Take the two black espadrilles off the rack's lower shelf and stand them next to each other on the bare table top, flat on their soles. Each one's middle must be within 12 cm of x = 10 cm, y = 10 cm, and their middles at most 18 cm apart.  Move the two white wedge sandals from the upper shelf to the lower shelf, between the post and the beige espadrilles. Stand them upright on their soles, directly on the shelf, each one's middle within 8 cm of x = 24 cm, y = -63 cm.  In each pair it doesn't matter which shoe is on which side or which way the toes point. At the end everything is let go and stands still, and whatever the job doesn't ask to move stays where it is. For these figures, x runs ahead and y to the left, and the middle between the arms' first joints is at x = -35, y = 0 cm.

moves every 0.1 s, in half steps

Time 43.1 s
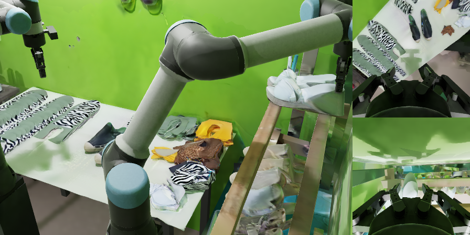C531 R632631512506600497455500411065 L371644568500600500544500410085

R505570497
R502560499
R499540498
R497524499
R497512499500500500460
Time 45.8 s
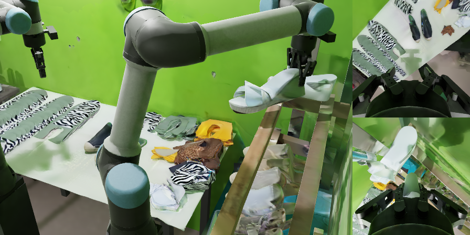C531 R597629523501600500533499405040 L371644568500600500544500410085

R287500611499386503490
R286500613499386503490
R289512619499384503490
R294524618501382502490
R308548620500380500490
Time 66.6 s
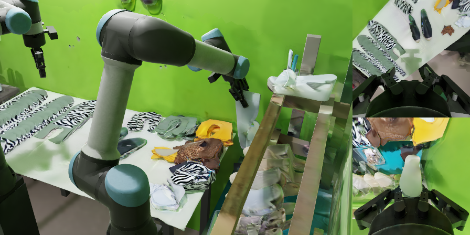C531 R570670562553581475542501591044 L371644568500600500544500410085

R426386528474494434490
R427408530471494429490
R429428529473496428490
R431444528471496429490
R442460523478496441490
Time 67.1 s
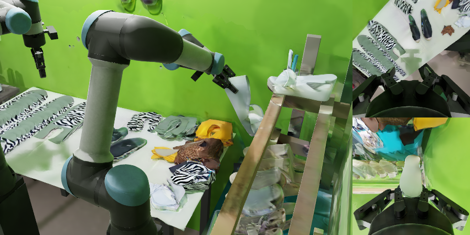C531 R559657566577554466540501592044 L371644568500600500544500410085

R453470519482496453490
R468480513488498470490
R480488509492498482490
R490494506497500490490
R495496503
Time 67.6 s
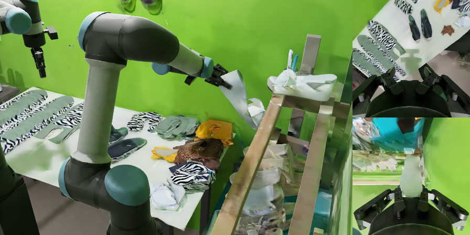C531 R555654568585538464539500592043 L371644568500600500544500410085

R497498502
hold
hold
hold
hold
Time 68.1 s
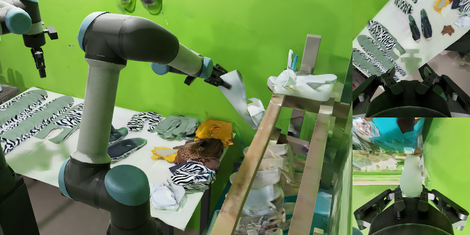C531 R554654568585538464539500592043 L371644568500600500544500410085

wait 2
R510502494499500498490
R519508489498500497490
R537518477496500493490
R553528463494500490490
R556536461494500490490
R555542462494500490490
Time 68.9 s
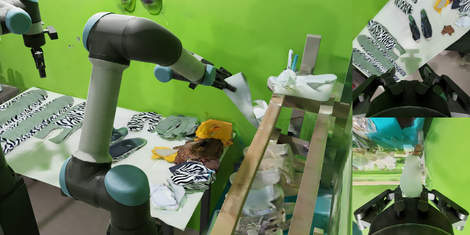C531 R560656565587534464539500592043 L371644568500600500544500410085

R544548468496500493490
R536550475
R514556488501500502490
R500500500500500500490
hold
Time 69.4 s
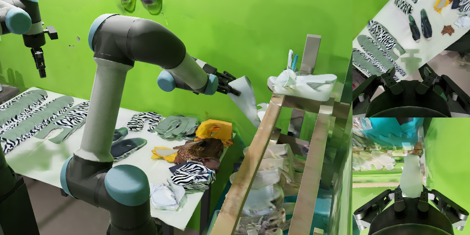C531 R563659564588531464538498592044 L371644568500600500544500410085

R494490501
R494490501
R494490501
R496492500
R497494499
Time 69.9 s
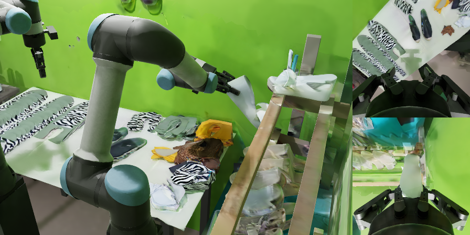C531 R562658564588531464538500592043 L371644568500600500544500410085

R499494498
R500494500
R500494500
R500496500
hold
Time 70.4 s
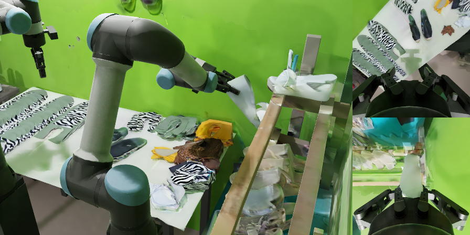C531 R562658564588531464538499592043 L371644568500600500544500410085

hold
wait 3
R508498493497500495490
R514496488495502491490
R526498481492502486490
R523502480493502488490
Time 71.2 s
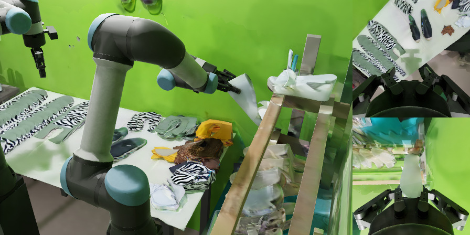C531 R563656563589528463539498592043 L371644568500600500544500410085

R519506485493502492490
R512508489495502496490
R507510492
R503510494
R502512495
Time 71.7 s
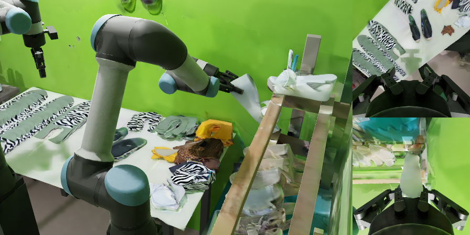C531 R565656562589525462539499592043 L371644568500600500544500410085

R501510497
R501508497
R500506500
R500502500
hold
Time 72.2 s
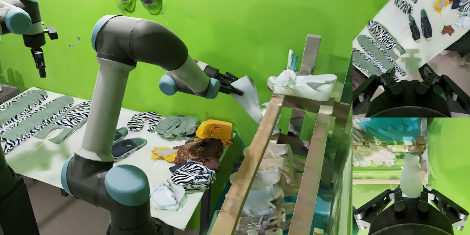C531 R565657561589525462539500592043 L371644568500600500544500410085

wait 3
R507496492501498502490
R513494486503498505490
R525494475504498507490
R531494466506500510490
R540498461505500509490
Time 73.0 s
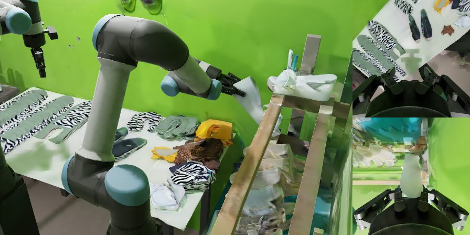C531 R568657559588528463539500592043 L371644568500600500544500410085

R545502461504500507490
R540512469
R535520476
R525532484
R516540488501500502490
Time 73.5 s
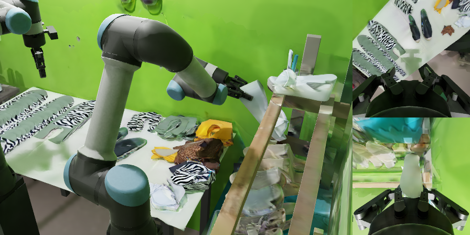C531 R573659554588530463539500592043 L371644568500600500544500410085

R501544497503500505490
R487544505502500508490
R476546511503500510490
R467546514504500511490
R461550517505498513490
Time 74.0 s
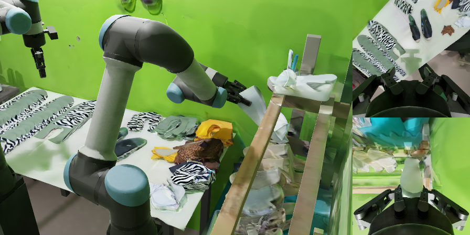C531 R572666555587534463539500592043 L371644568500600500544500410085

R457552517505498513490
R455554518506498515490
R455556518507500517490
R455562518507500517490
R457566517508500518490
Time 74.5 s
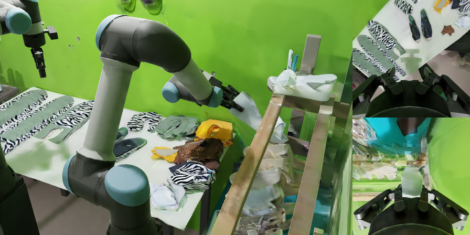C531 R566674558584541464539500592043 L371644568500600500544500410085

R460570515508500518490
R463576516508500518490
R468580513506500519490
R472584511505498518490
R480586509505498518490
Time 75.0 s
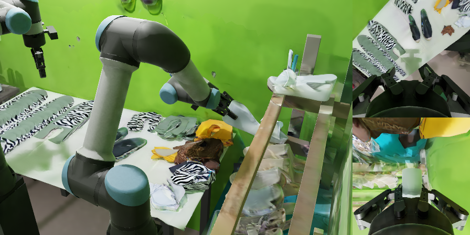C531 R561684560580550466539500592043 L371644568500600500544500410085

R485586506506498515490
R492578502506500515490
R500568500505500513490
R502550499503500510490
R503534498502500508490
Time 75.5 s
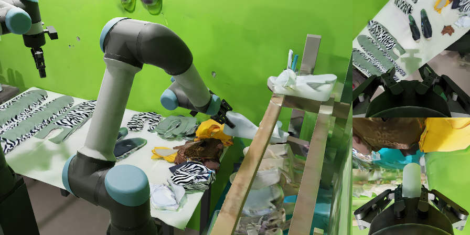C531 R560694560576556468539500592043 L371644568500600500544500410085

R503520496
R501512497
R501508497
R501506497
R501506497
R501506497
R511498499
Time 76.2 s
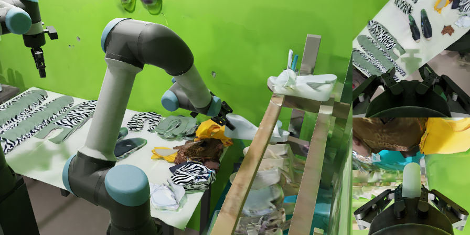C531 R560696560576557468539500592043 L371644568500600500544500410085

R520492503502500503490
R539482503504500507490
R553474505505500509490
R572472501505498509490
R583472497504498507490
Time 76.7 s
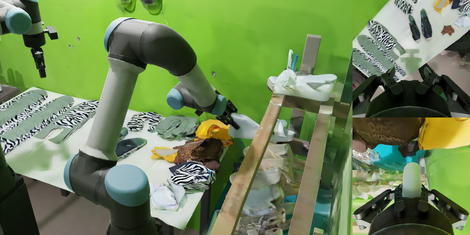C531 R566695560573560469539500592043 L371644568500600500544500410085

R593476489
R597480485
R597484477
R599486472
R597488468
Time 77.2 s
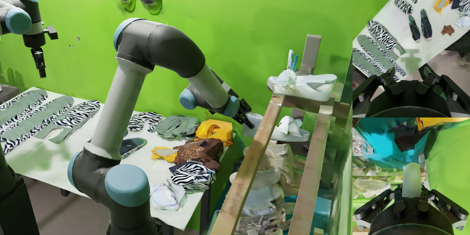C531 R580692557573562470538500592043 L371644568500600500544500410085

R598488466
R597490464
R597490464
R586494473
R576498480
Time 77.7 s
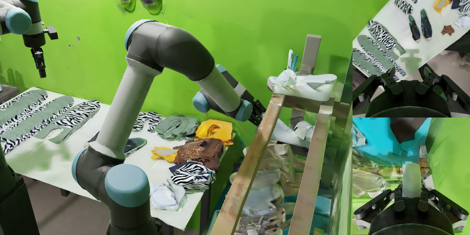C531 R593691552573562470538500592043 L371644568500600500544500410085

R561502493
R549504502
R534504504
R524504505
R514504504
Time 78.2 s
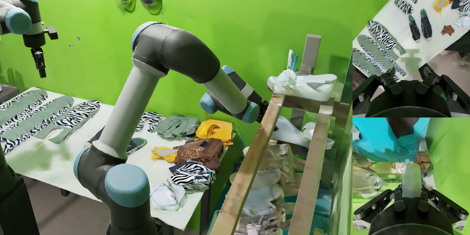C531 R600691551573562470538500592043 L371644568500600500544500410085

R509502504
R505502504
R504500503
R502500503
hold
R502500503500500500521
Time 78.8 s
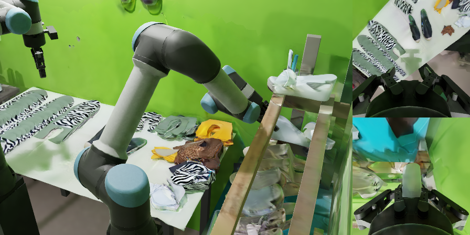C531 R600691551573562470538500592043 L371644568500600500544500410085

R502500503500500500521
R502500503500500500521
R502500503500500500521
R502500503500498500519
hold
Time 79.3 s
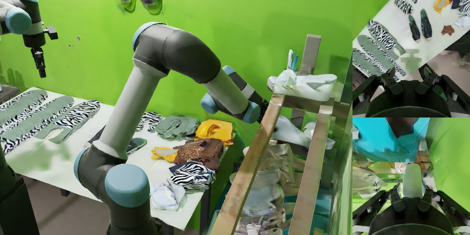C531 R601691551573562470538500592064 L371644568500600500544500410085

hold
hold
hold
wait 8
R489498504
R479494507
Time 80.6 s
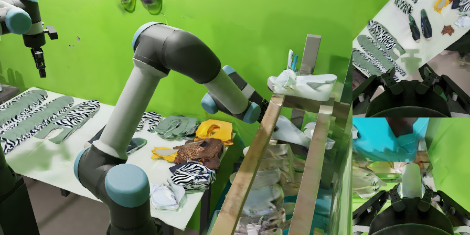C531 R601691552573562471537500593064 L371644568500600500544500410085

R453486518
R430476526
R408468531
R393462535501500502500
R375454538504500507500
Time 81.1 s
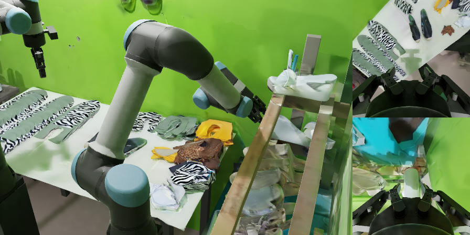C531 R590688556573562471537500593064 L371644568500600500544500410085

R359446538505500513500
R368424531509500520500
R379406522513500527500
R410370507516504537500
R438338496520506544500
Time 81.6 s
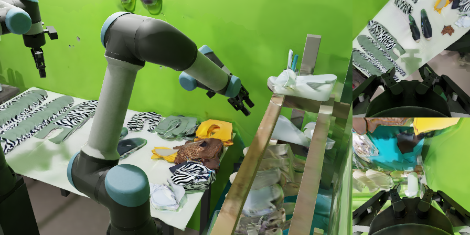C531 R573677560565571474538500593064 L371644568500600500544500410085

R460306486524508551506
R472282479527510556506
R481268474528510558509
R485260469529512559509
R508276461528512558507
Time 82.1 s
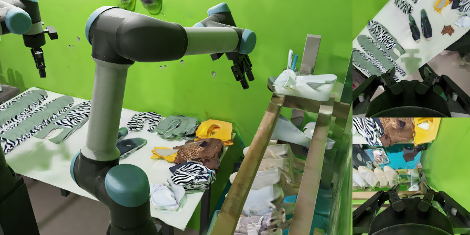C531 R569646558540590481542500591071 L371644568500600500544500410085

R526294453526510554505
R568332437524510546500
R602364424521508541500
R641408412519506533500
R670442402516506528500
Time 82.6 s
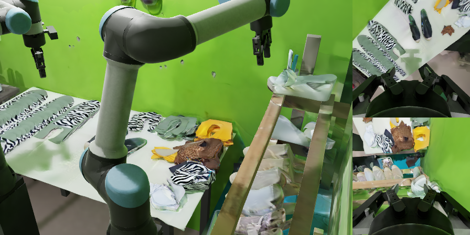C531 R581622549517598491547500588075 L371644568500600500544500410085

R689466396513506523500
R702480393512506521500
R697492410509504516500
R689498428507504512500
R673506457505504509500
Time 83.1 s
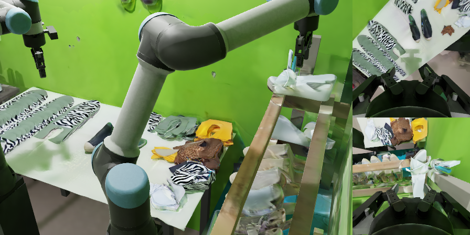C531 R609619535507600496549500587075 L371644568500600500544500410085

R658510480503504505500
R626512496
R598512502
R564510503
R538508502
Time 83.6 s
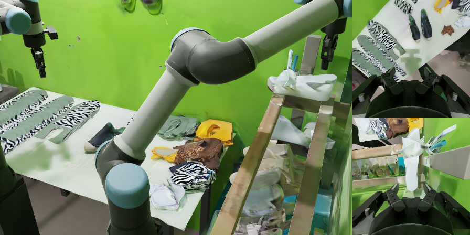C531 R627620534505600497550500586075 L371644568500600500544500410085

R519504501
R509504500
R504502500
hold
hold
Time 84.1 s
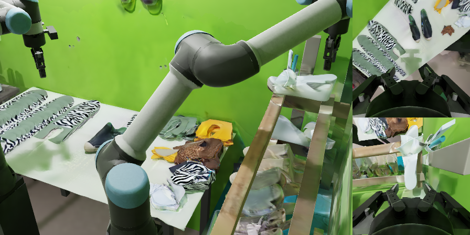C531 R629621534505600497551500586075 L371644568500600500544500410085

hold
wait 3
R499506503503502505500
R500514504507502512500
R503530510513502523500
R507544512518500531500
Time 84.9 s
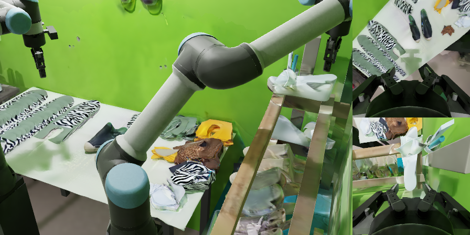C531 R629622535500600500551500586075 L371644568500600500544500410085

R507562512517500530500
R506578510515500523500
R504580507512500516500
R502580503506500510500
R499568503503500505500
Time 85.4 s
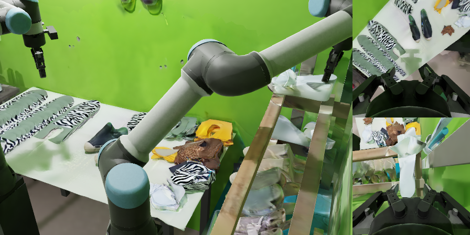C531 R631634536488599507551500586075 L371644568500600500544500410085

R498556501
R497536499
R497520499
R497508499502500499460
R497502499502500499460
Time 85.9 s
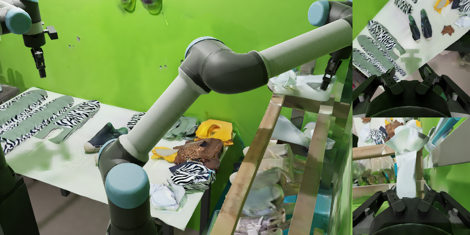C531 R631640536487599507551500586075 L371644568500600500544500410085

R497498499502500499460
R497496499
R497496499499500498460
R497496499499500498460
R500498500500500500464
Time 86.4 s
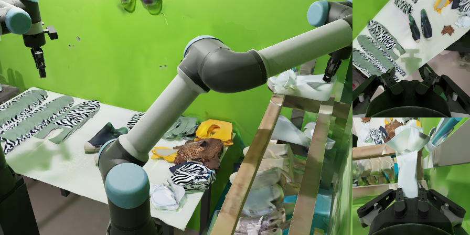C531 R630640536488599507551500586031 L371644568500600500544500410085

R500498500500500500466
R500500500500500500473
R501500502500500500475
R501500502500500500475
R497492499500498500475
R494484497
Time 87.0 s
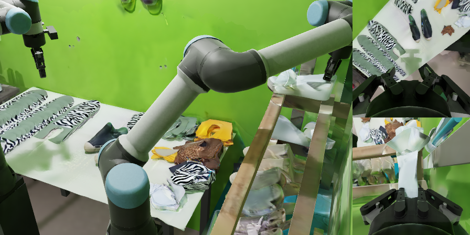C531 R630639536488599507551500586025 L371644568500600500544500410085

R485468494501494502490
R479452491502492503490
R478448489502490503490
R481448490501490502490
R486462492501494502490
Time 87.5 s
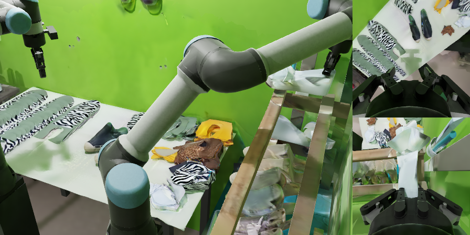C531 R627633535486599507547500588025 L371644568500600500544500410085

R493476495
R495486496
R499494498
hold
hold
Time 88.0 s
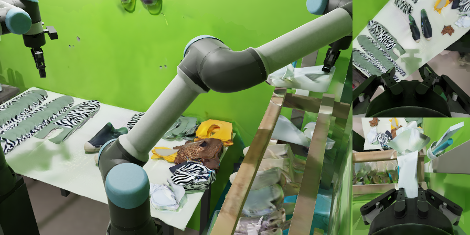C531 R626631534486599507546500589025 L371644568500600500544500410085

hold
R503504498
R502504499
R502504499
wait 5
R488500500500494500490
R478500498500488500490
